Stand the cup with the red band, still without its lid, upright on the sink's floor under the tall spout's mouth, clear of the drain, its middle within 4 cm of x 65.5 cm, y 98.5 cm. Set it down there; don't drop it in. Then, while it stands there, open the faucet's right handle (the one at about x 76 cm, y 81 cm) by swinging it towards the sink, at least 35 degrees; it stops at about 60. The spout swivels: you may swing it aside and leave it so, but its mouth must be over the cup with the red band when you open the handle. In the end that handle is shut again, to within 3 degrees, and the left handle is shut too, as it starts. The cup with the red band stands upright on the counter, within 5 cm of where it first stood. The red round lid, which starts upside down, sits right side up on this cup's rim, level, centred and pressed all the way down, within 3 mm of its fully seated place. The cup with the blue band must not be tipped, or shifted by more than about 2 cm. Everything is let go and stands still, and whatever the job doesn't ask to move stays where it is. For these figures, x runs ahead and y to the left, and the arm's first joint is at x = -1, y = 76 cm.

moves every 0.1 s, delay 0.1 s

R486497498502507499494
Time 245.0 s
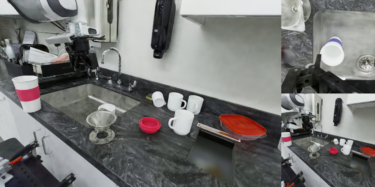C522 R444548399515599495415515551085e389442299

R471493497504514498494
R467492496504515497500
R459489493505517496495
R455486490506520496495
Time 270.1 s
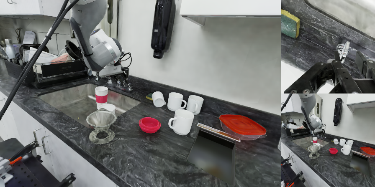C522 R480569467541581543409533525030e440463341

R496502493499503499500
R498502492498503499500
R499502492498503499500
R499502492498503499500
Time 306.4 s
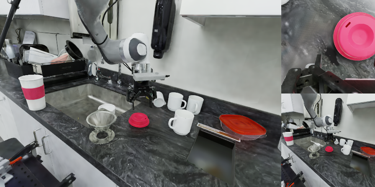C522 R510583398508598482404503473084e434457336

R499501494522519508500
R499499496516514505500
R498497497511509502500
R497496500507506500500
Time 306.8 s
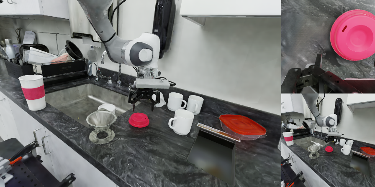C522 R511584396499600495401498486084e435456333

R495496502505504499500
R496496502504504499500
R498496500504504499500
R499497499503504499500
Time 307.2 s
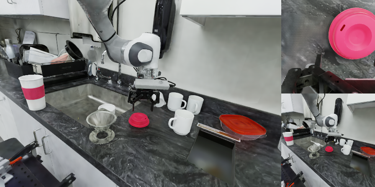C522 R509584397499600498401499487084e434455332

R500498498502503499500
hold
hold
hold
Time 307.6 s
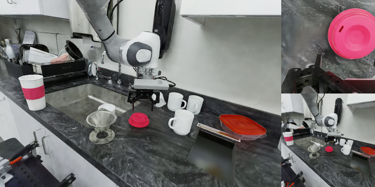C522 R509583396500600500401500489084e434454331

hold
hold
hold
hold
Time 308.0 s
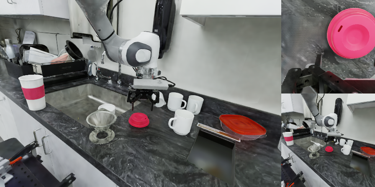C522 R509583396500600500401500490084e433454331

hold
R493503502
R485506504
R486512503
R489517502
R495518500
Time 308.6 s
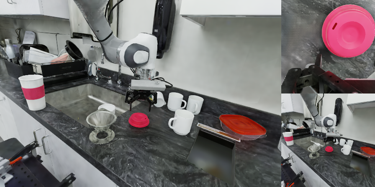C522 R506585397499600500400499490084e433454331

R499519499
R501515497
R503511495
R504507489
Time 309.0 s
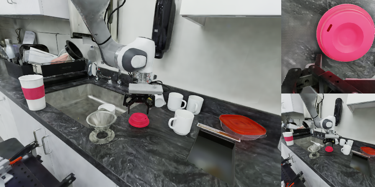C522 R504589397499600501400499491084e434455332

R505505484
R506504482
R505502485
R504501486499497499500
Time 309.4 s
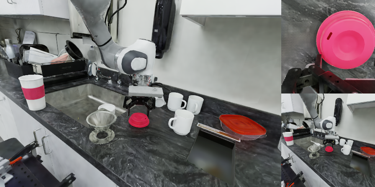C522 R505590394499600501400499493084e435455331

R503499487499497499500
R502499486499497499500
R503498484499497499500
R502498484499497499500
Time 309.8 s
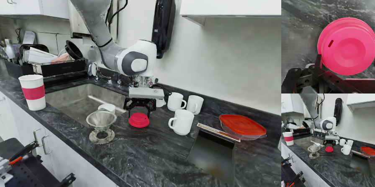C522 R506591392499600500400499493084e435455330

R502498486499497499500
R501498489499497499500
R501498492500496499500
R501498494500496499500
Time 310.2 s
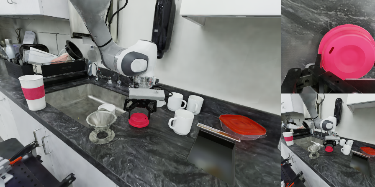C522 R506591390499600500400499492084e434454329

R501498494500497499500
R501498495
R501498496
R501498497
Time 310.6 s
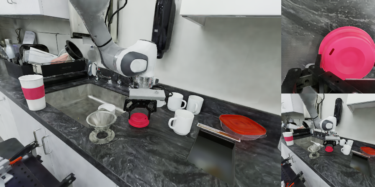C522 R506590388499600500400499491084e434454329

hold
hold
hold
hold
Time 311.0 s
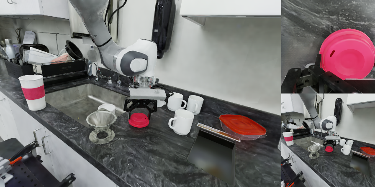C522 R506590388500600500401500490084e433453329

hold
hold
hold
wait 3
R500501501500500500460
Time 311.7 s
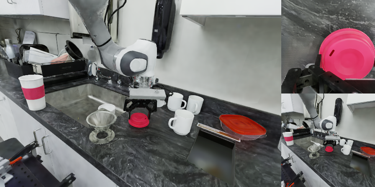C522 R506590388500600500401500490084e433453329

R500501501500500500460
R500501500499500500460
R500501500499500500460
R500501500499500500460
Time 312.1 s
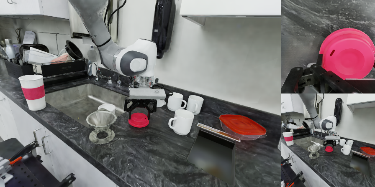C522 R506590388500600500401500489081e433453329

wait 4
R499491502
R497481504
R496466505
R495452505
R494440505
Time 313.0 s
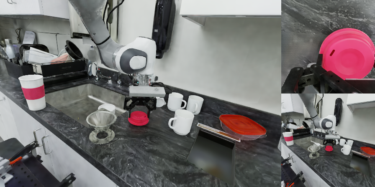C522 R506585389501600500401501489081e430452328

R492435506
R492450504
R492469503
R493486502501502503490
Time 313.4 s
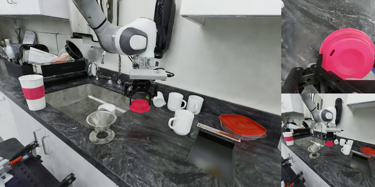C522 R505570390503600499401502488081e424448325

R494495502501502503490
R495498502501502503490
R495497502501502503490
R496497502
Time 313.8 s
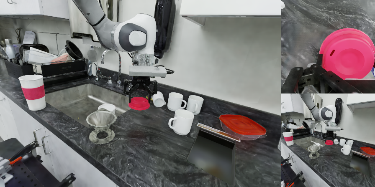C522 R504570391501600499401501489081e423448324

R498497502
R501497501
R502497500
R502498499
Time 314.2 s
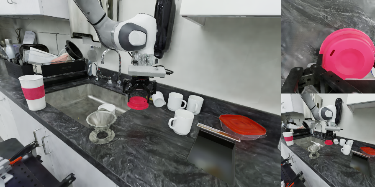C522 R504569391500600499400500490081e423448324

hold
hold
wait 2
R487493502500504500490
R474485504500508500490
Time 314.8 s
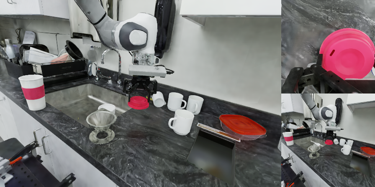C522 R504569391500600500400500491081e422447324

R463479505500512500490
R455475504500514499490
R451474501500515498490
R451476499500515498490
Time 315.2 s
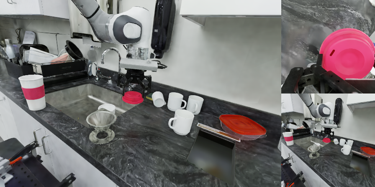C522 R494562395499600500400499503081e415445322

R451477498500516498490
R452477498500516499490
R454478498500516499490
R453479498500516499490
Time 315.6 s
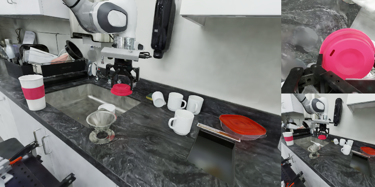C522 R481555396499600500402499518081e405442317

R453481499500516499490
R453482499500516498490
R453484499500516498490
R452485499500517498490
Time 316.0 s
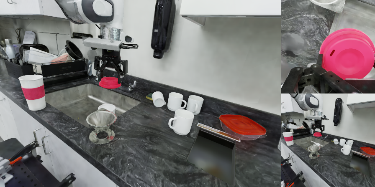C522 R469549398499600500405499530081e396442313

R453487499500517499490
R452488499500517499490
R452490500501517498490
R453491500501517498490
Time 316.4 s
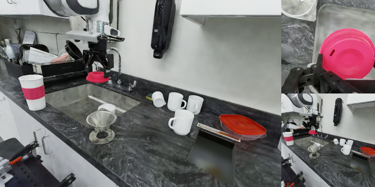C522 R453544400498600499412499547081e387442307

R452494500501517498490
R452495500500518498490
R454496500500517499490
R454497500500517499490
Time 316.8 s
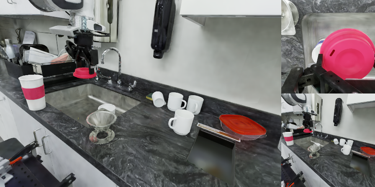C522 R438542402499600499420500560081e380443302

R454498501501517499490
R455499501501517499490
R454499501501517498490
R454499501501518498490
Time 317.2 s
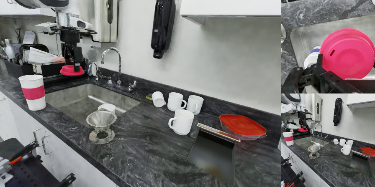C522 R424541403499600499431499572081e375445298

R455498501500518498490
R455498501500517499490
R455498502501517499490
R458498502501516499490
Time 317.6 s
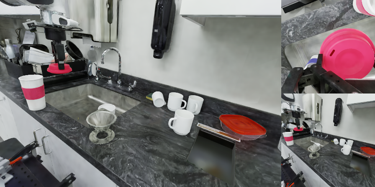C522 R409540405499600499443500582081e371446295

R470498501501513499490
R476498501501511499490
R480498501501510500490
R481498502501509500490
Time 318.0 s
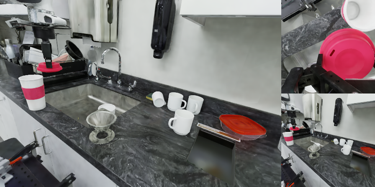C522 R400540406500600499451500587081e369447293

R482498502500508500490
R484497502500507500490
R487497502501506500490
R489496503501506500490
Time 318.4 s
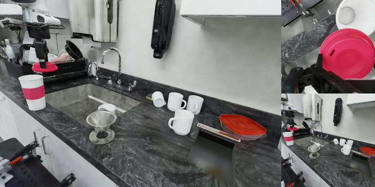C522 R395540406500600499457501590081e368448292

R489496503501505500490
R489496503501505500490
R490496503501505500490
R493496502500504500490
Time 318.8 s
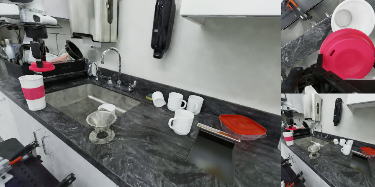C522 R392540406500600500461500592081e368448292

R496496502
R497496502
R499497502
R499497502
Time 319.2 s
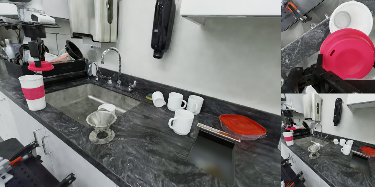C522 R391540406500600499462501593081e368448292

R499497502
R499497501
R499498501
hold
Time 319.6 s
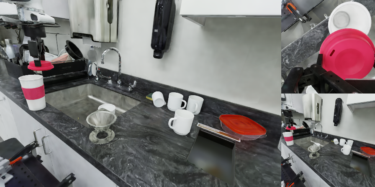C522 R390539407500600500463500593081e368448292

hold
hold
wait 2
R489505498
R478509496
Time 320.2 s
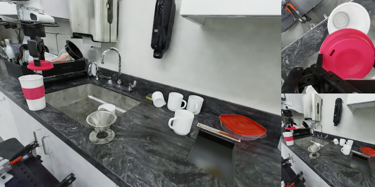C522 R390539407500600500464500593081e368448291

R477509496
R476513495
R478515496
R481516496
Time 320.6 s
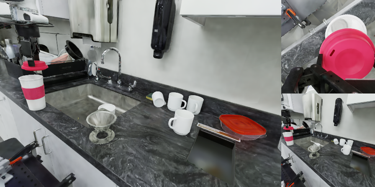C522 R383541406500600498463501593081e368448290

R485514498
R490515500
R494516501
R497517502503501500490
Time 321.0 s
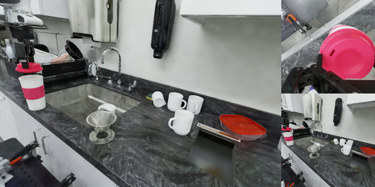C522 R379543404500600497463503593081e368448290

R499518503503500500490
R500518504503500500490
R500518504503500500490
R499516504503500500490
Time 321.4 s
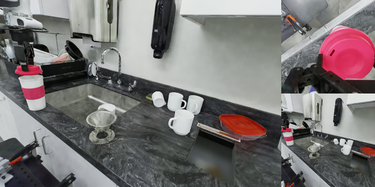C522 R378546404500600497463503593081e368448290

R499513504503500500490
R499510504503500500490
R499508504503501500490
R500508504503501500490
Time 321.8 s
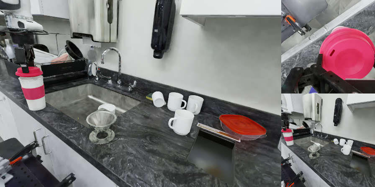C522 R378547404500600497463502593081e369448291

R500507503
R501505502
R501502501
hold
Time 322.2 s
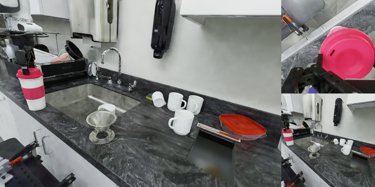C522 R378549405500600500463500593081e369448291

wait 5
R501500500
R500501501
R500502501
R500503501
R500504501
R500505501
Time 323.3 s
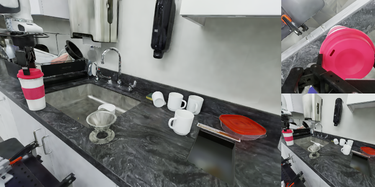C522 R378549405500600500464500593081e368448291

R500507501
R500510500
R499510500
R499511499
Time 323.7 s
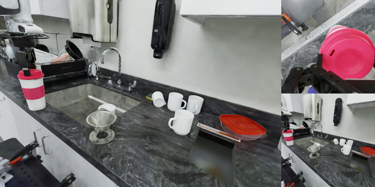C522 R378551405500600500464500593081e368448291

R499511499
R500511499
R500509499
R500506499
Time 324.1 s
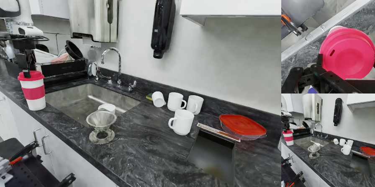C522 R378552405500600500464500593081e369448292

R500506499
R500506499
R500506499
R500506499
R500506498
R500506498
R500506498
R500506498
R500506498
R500506498
R500506498
R500503498
R500500498
R500500498499499500514
hold
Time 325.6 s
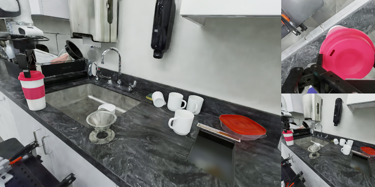C522 R378552405500600501464499593081e369448292

hold
hold
R499498500
R500497501
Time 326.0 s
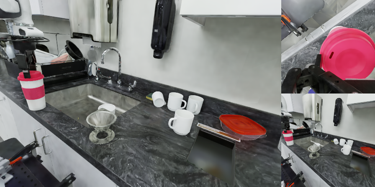C522 R378553405500600500464500593084e369447292

R500496501
R500496501
R500496501
R501496501
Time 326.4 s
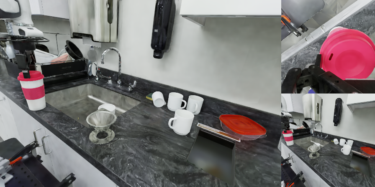C522 R378553405500600500463500593084e369447292

R506497503
R511498504
R516498506
R518497507
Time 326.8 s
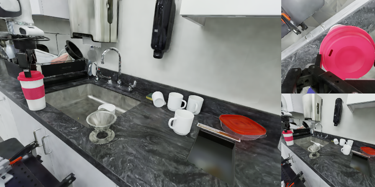C522 R380552406501600500463500593084e370447292

R519488509
R519478509
R513458507
R507441502
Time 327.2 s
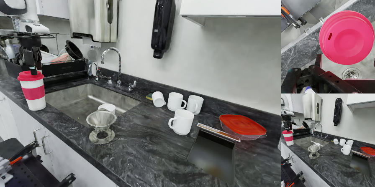C522 R385548408501600502464499593084e371447293

R502451499
R500468496
R498486493
R498497491
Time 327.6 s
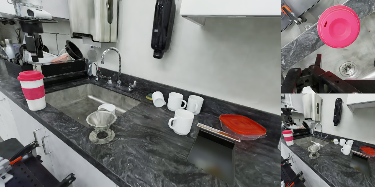C522 R386535410500600502464498593084e371447292

R499499492
R499499492
R500499494
R500498496
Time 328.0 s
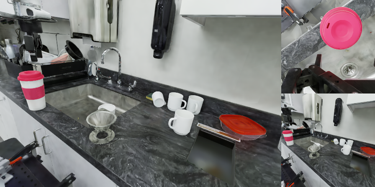C522 R386535409500600500463500593084e371447291

R500498498
hold
hold
hold
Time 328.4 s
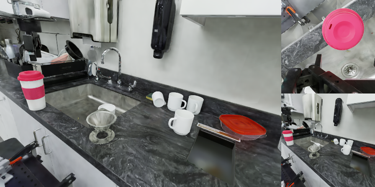C522 R386535408500600500463500593084e371447291

hold
hold
hold
hold
